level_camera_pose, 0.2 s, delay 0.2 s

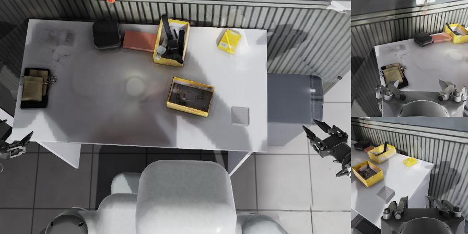R 397 1245 313, -39 60 70, 88 1 48, 39. L -459 1241 307, 34 60 72, 91 -2 -41, 89. Camera 1430, 0 97 26, 100 0 0
R599811328461560570588501548039 L385810327534560572591498459089

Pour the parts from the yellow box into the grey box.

R575817345442562552567500575031
